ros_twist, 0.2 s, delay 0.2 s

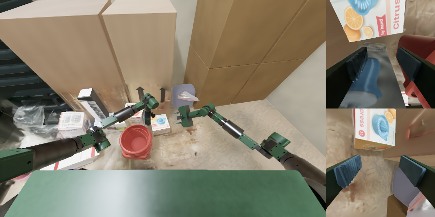R 641 -109 200, 38 46 -80, 84 20 50, 72. L 617 127 194, 0 9 -100, -100 -7 0, 55. Base. Camera 139 1 972, 62 1 -79, 0 -100 -1

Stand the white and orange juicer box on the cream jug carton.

right_twist: {linear: {x: 0.040, y: -0.032, z: -0.068}, angular: {x: 0.00, y: -0.02, z: -0.05}}
right_gripper: {position: 0.071}
left_twist: {linear: {x: 0.019, y: 0.010, z: -0.117}, angular: {x: 0.15, y: -0.02, z: -0.02}}
left_gripper: {position: 0.053}
cmd_vel: {linear: {x: 0.000, y: 0.000}, angular: {z: 0.00}}
